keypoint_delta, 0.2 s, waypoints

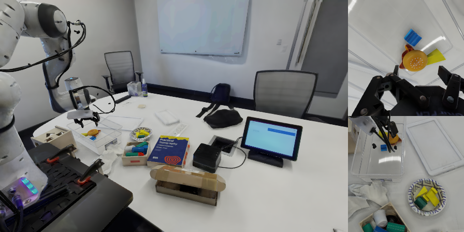R -572 560 958, -5 98 19, -98 -1 -18, 84. Camera 639, -1 46 89, 100 3 0

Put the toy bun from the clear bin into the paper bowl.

R500500502494500505504501500
